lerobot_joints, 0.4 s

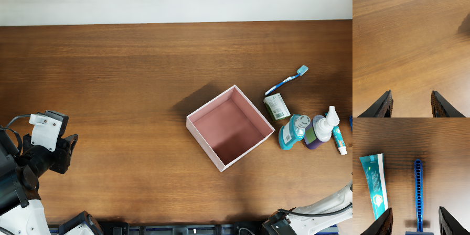R joints -56 119 91 -52 -24 -49, 300 -573 81, 43 8 -90, -4 -99 -11, 41. L joints 31 48 55 -62 35 40, 224 272 250, 70 -24 -68, -32 -95 0, 35. Camera -1 7 920, 37 0 -93, -1 -100 -1
{"right_j1.pos": -56.3, "right_j2.pos": 118.8, "right_j3.pos": 90.7, "right_j4.pos": -51.8, "right_j5.pos": -23.7, "right_j6.pos": -49.3, "right_grip.pos": 41, "left_j1.pos": 31.3, "left_j2.pos": 47.8, "left_j3.pos": 54.9, "left_j4.pos": -61.7, "left_j5.pos": 35.0, "left_j6.pos": 40.5, "left_grip.pos": 35}

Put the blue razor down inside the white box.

{"right_j1.pos": -55.5, "right_j2.pos": 122.5, "right_j3.pos": 87.7, "right_j4.pos": -45.6, "right_j5.pos": -23.6, "right_j6.pos": -48.9, "right_grip.pos": 41, "left_j1.pos": 31.3, "left_j2.pos": 47.8, "left_j3.pos": 54.9, "left_j4.pos": -61.7, "left_j5.pos": 35.0, "left_j6.pos": 40.5, "left_grip.pos": 36}
